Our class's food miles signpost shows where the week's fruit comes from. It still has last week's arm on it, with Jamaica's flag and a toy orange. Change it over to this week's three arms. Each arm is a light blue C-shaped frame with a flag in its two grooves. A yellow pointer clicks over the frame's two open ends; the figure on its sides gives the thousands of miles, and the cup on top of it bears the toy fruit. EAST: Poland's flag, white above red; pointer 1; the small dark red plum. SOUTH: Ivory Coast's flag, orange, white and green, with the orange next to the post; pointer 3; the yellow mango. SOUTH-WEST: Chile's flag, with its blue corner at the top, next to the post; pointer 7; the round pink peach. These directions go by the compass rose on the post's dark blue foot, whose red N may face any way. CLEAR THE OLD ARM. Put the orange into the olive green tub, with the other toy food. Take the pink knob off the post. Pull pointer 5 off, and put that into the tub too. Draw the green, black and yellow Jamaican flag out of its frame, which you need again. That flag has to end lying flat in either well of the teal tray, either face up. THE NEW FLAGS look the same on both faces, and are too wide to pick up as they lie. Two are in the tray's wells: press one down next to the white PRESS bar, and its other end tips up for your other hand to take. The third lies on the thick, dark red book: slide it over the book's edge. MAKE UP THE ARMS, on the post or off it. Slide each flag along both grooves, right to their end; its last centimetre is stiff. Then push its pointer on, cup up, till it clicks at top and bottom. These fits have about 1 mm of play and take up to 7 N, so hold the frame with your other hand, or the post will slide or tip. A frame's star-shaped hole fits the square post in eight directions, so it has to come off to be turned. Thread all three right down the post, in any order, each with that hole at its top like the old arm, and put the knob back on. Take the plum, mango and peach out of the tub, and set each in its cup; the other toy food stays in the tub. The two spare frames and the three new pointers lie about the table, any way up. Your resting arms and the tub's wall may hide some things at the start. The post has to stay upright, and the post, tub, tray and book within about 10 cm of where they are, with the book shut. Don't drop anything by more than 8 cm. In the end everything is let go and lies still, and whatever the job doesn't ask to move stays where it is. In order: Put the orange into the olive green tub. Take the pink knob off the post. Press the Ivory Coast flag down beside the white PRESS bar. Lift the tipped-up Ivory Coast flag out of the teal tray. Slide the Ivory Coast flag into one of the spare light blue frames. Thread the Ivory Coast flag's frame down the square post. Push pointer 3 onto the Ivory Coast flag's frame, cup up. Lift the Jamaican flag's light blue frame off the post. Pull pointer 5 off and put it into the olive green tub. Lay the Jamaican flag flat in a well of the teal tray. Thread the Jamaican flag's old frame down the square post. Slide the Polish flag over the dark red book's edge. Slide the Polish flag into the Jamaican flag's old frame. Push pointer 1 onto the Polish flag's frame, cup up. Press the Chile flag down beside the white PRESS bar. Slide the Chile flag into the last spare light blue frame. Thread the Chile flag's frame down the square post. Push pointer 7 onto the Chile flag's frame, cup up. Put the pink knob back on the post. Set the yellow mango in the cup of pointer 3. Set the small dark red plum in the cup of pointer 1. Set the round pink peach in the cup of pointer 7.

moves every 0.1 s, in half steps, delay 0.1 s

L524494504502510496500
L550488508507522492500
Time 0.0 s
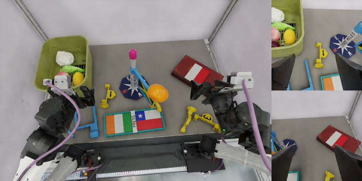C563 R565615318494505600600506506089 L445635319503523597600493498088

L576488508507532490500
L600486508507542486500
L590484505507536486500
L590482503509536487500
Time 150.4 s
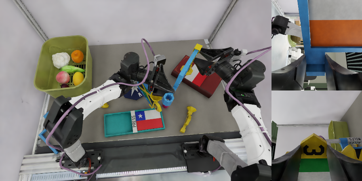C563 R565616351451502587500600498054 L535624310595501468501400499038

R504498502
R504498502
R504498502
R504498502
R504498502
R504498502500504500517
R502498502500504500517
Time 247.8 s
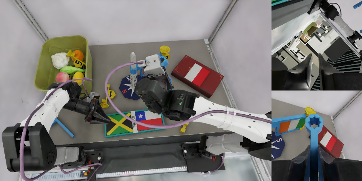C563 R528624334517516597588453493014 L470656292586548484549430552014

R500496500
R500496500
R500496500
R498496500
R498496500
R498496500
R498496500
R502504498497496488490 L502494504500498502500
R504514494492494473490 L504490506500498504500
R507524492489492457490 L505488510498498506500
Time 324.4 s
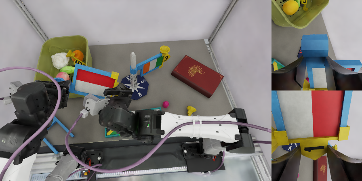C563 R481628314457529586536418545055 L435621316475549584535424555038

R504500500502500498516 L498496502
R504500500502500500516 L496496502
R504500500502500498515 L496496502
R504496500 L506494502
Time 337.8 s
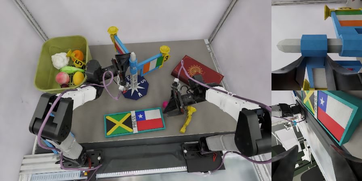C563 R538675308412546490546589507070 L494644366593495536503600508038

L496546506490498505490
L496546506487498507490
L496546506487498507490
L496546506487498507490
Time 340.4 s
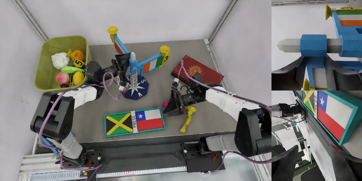C563 R538675308412546490546589507070 L494644366593492536504599510038

L502550500488500505490
L502550500485500507490
L502550500485500507490
L502550500485500507490
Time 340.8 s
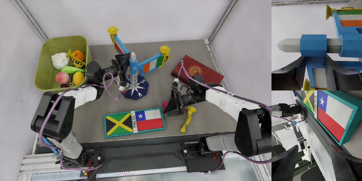C563 R538675308412546490546589507070 L494644366593492536504599511038

L502550500485500507490
L502550500485500507490
L502550500485500507490
L502550500485500507490
L502550500485500507490
L502550500485500507490
L500500500500500500490
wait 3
L500500500496500502490
L498498502492500503490
L496496504488500505490
L496494504485500507490
L496494504485500507490
L496480502492500503490
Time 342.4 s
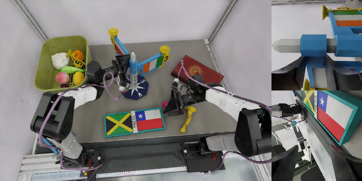C563 R538675308412546490546589507070 L494647366593496536502600506038

L496464502
L496464504
L496464504
L498464504
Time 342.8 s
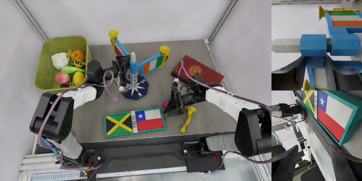C563 R538675308412546490546589507070 L494648366593499536500600503038

L498464502
L500466500504500494490
L498466500508500495490
L500464500508500495490
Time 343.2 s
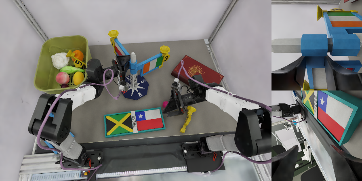C563 R538675308412546490546589507070 L494648366593501536499600500038

L500466500508500495490
L500466500508500495490
L500466500510500495490
L500466500510500495490
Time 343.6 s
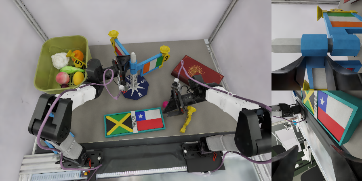C563 R538675308412546490546589507070 L494648366593501536499600499038

L500466500512500495490
L500468500512500495490
L498468500510500495490
L500468500510500497490
L500468500512500497490
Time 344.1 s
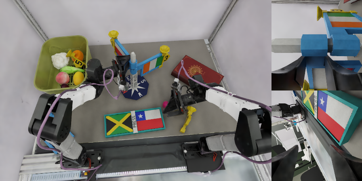C563 R538675308412546490546589507070 L493648366593501536500600498038

L500470500512500497490
L500470500512500497490
L500470500512500497490
L500470498512500497490
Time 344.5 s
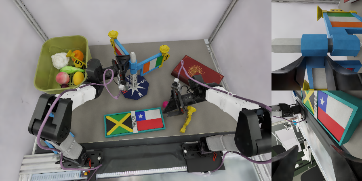C563 R538675308412546490546589507070 L493648366593501537500600498038

L500472498512500497490
L500472498512500497490
L500472498512500497490
L500472498512500497490
L500472500512500497490
L500472500512500497490
L500472500512500497490
L500472500512500497490
L500486500508500499490
L500536504494498504490
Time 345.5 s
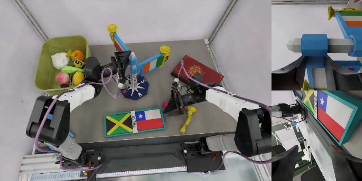C563 R538675308412546490546589507070 L493639366593495536503600506038

L500542506494498506490
L500500500500500500490
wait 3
L500504500
L500504500498500502490
L500506500
L500506500496500502490
L500506500
L500506500496502504490
L500506502494502504490
L502506500494502504490
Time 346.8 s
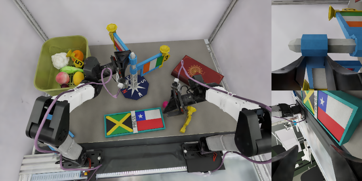C563 R538675308412546490546589507070 L493639366593495536503600506038

L502504500496502504490
L500506498
L498506500
L500508498
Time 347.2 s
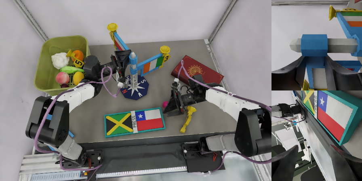C563 R538675308412546490546589507070 L494638366594496535503600505038

L500510498494500502490
L500512498494500502490
L500512500494500502490
L500514500494500502490
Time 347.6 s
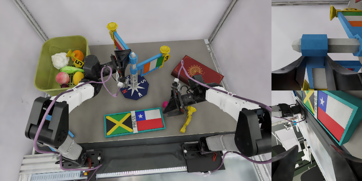C563 R538675308412546490546589507070 L494637366593496535502600506038

L500516500494500502490
L500516500494500502490
L500516500494500502490
L500516500494500502490
L500516500494500502490
L500518500494500502490
L500518500494500502490
L500520500494500504490
L500522500492500503490
L500522500490500505490
L500524502490500505490
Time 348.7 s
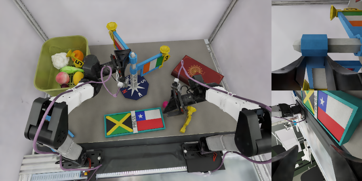C563 R538675308412546490546589507070 L493637366593496536502600506038

L502524502490500505490
L502524502490500505490
L502522502490500503490
L500522502490500503490
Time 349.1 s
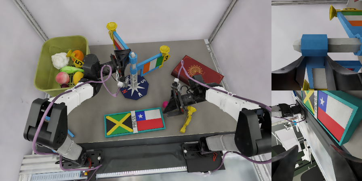C563 R538675308412546490546589507070 L493637366593498536501600505038

L500522502490500503490
L500522502492500503490
L500520502492500501490
L500518500494500502490
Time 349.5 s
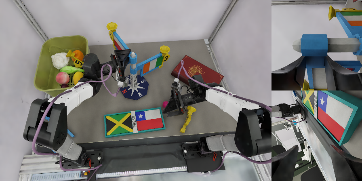C563 R538675308412546490546589507070 L493637366593499536500600504038

L500518500494500502490
L500516500494500502490
L500516500494500502490
L500516500
L500514500
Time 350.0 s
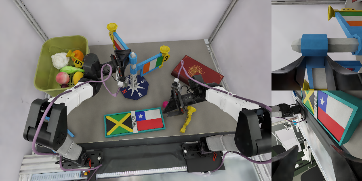C563 R538675308412546490546589507070 L493638366593499536500600503038

L500512500
L500510500
L500510500
L500510500
L500508500
L500508500
L500508500
L500508500
L500508500
L500508500
L500508500
L500508500
L500508500
L500508500
L500506500
L500506500
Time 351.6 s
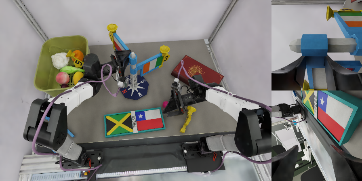C563 R538675308412546490546589507070 L493638366593500536499600502038

L502504500
hold
hold
L502500500502502498490
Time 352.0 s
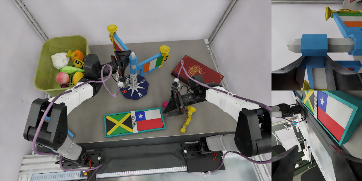C563 R538675308412546490546589507070 L493639366593500536499600501038

L500502500
L502506500
L502510500
L500510500
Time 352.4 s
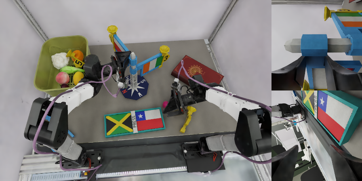C563 R538675308412546490546589507070 L493641366593501536499600501038

L502510500504500498490
L500510500
L502508500
L500508500506500498490
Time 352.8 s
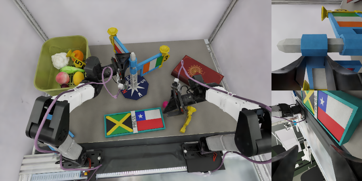C563 R538675308412546490546589507070 L493644366593501536499600500038

L502508500506500498490
L500508500506500498490
L502506500506500498490
L500506502506500498490
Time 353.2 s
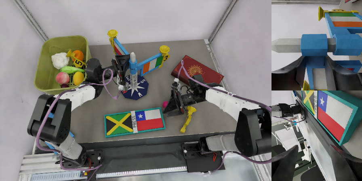C563 R538675308412546490546589507070 L493647366593501536499600500038

L500506500506500498490
L500506502506500498490
L502506500
L502506500
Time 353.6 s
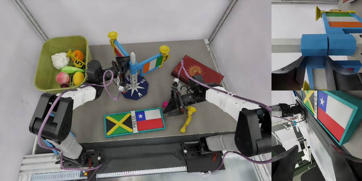C563 R538675308412546490546589507070 L493650366593501536499600500038

L502504500504500498490
hold
L500504502
L500504502
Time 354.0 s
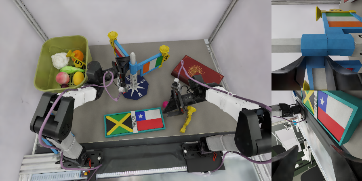C563 R538675308412546490546589507070 L493650366593499536500600502038

L500504502
L502504502
L500504502
L500504502
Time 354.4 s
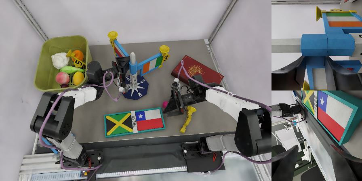C563 R538675308412546490546589507070 L493650366593499536500600503038

L500504502
L500504500
L500506502
L498504502
L500504502
L500504500
R500500500500500500460 L500504500498500502517
R500500500500500500460 L500504500498500502517
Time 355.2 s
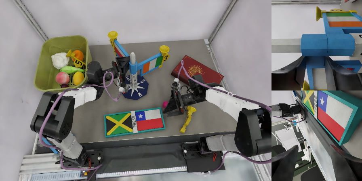C563 R538675308412546490546589507058 L493650366593499536500600503038

R500500500500500500472 L500504500498500502516
L500496500
L500488498
L500488498
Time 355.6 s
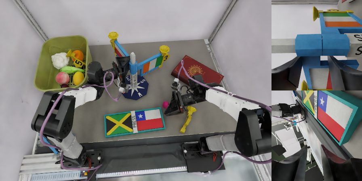C563 R538675308412546490546589507030 L493652366593501536499600501054

L500488498
L489488491502502498500
L479488482502506498500
L453498478494502498500
L432508477486498495500
L429518483470490494500
R500500502 L437528487459486491500
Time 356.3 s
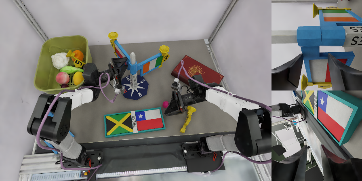C563 R538675308412546490546589507030 L486653364593502538499600498054

L463520487455486489500
R500502502 L477514488453486486500
L485518491451484486500
L487526491449482488500
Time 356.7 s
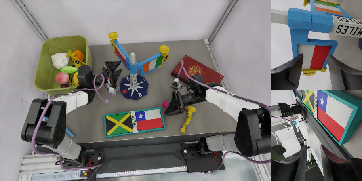C563 R538675308412546490546589507030 L479659362590508544504596474054

L489530487447480488500
R500504504 L491532485447480488500
R500504504 L498530480447480488500
R500504504 L506530476447480488500
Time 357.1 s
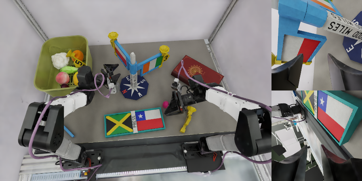C563 R538675308412546489546589506030 L476665360585517550512587451054

R500502504 L512530471447482488500
R500502504 L515530467447482488500
R500500504 L517530465447480490500
R500500504 L517532463447480490500
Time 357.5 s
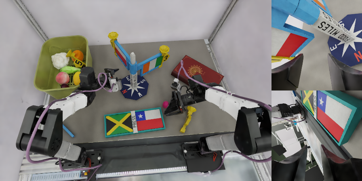C563 R538675308412546489546589506030 L478670356581527552520571432054

R500500504 L521530459446478492500
R500500504 L521528459448478492500
R500502504 L523524458448476492500
R500500504 L523520460450474494500
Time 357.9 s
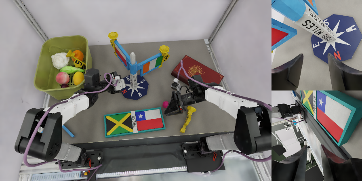C563 R538676308412546489546589506030 L481677349577540550528550418054

R500500504 L525516460452472496500
R500500504500502502500 L527510462454470497500
R500502504 L529502466458468499500
R498502504 L532492470460466499500
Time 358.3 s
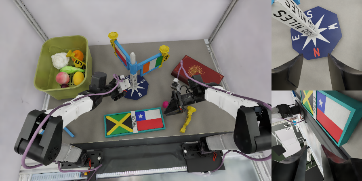C563 R538676309412546490546589507030 L483685340570555546537527411054

R498502502 L534484472464462501500
R498502500 L536482471466460503500
R498504498494502502500 L537482465467458508500
R498504498494502502500 L537482463469456510500
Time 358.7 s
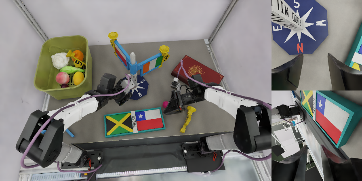C563 R538676310412546490545589509030 L488687332559569543550511414054

R498506498494502504500 L535480461473452512500
R498504498494502504500 L533480460475450514500
R498506496494502504500 L531482456479446516500
R496504496496500504500 L530482454483446519500
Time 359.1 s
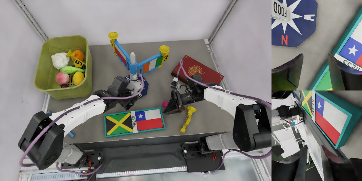C563 R538677311412546490545589509030 L494685324544579542564504423054

R496506496496500504500 L528486452486444521500
R496508494496500506500 L526488452490442521500
R496510494498498506500 L522490453496440522500
R496512494500498504500 L518490453502438522500
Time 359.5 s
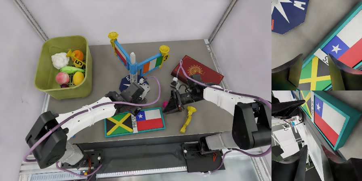C563 R537678311412546491545589509030 L499685315528587542576507436054

R497516490 L518494453506444521500
R499518486 L517496459511452519500
R501518484498498502500 L514496469513462513500
R503520484 L514496479513470511500
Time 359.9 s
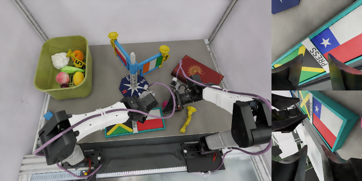C563 R537680312411546491545589511030 L503687305506589545587518454054

R503518484494498500500 L513494487514476507500
R503518482494498500500 L517494491514482505500
R503518480492500499500 L519494493514486503500
R503516480494500500500 L518492495512488503500
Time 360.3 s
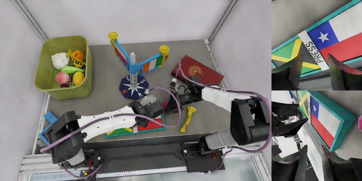C563 R537682311412546490545589511030 L503689301497589546589524461054

R505516482492500499500 L522492498512492501500
R505514482492500499500 L522492498512494501500
R505514484492500499500 L522494498512496501500
R505512484492502499500 L522492498510496501500
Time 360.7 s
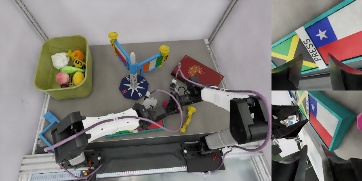C563 R538683311412546490545589510030 L503690299494588547589526463054

R505510484494502500500 L520490503510496499500
R505510484494502500500 L519488507510496497500
R503508484494500500500 L517486509510496497500
R503506486 L517486509510498497500
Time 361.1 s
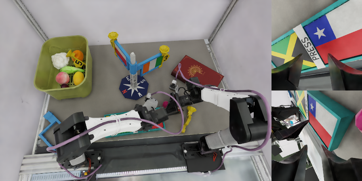C563 R538684310412546490545589510030 L504690298492588548589527464054

R503506486 L517486509510498497500
R503506488 L519486509510498497500
R503504490 L517488509508498497500
R500502496 L512492507
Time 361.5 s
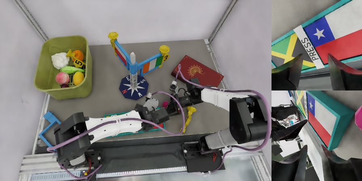C563 R538685309412546489545589509030 L506689299493586550590528465054

L502498504
hold
hold
hold
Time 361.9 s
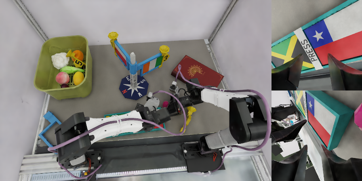C563 R538685309412546489545589508030 L506688299493585552590528466054

hold
L500502498498502500460
L500502498498502500460
L500502498498502500460
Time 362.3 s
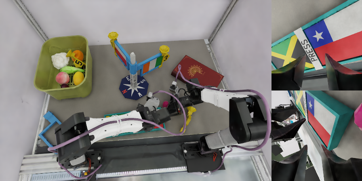C563 R538685309412546489545589508030 L506688299493585552590528466029

L500502500498502500484
L500502498498502500491
hold
hold
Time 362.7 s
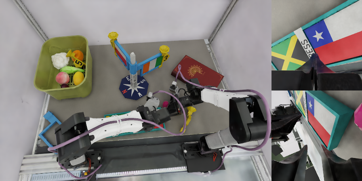C563 R538685309412546489545589508030 L506688299493585552590528466000

hold
L500510502
L500520504
L500530504
L498540506
L496548504
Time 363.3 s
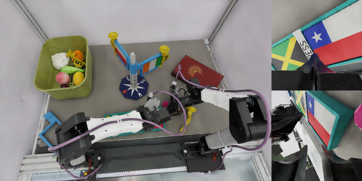C563 R538685309412546489545589508030 L507690300494585552590528465000

L496546504
L498542502
L498530502
L500526502
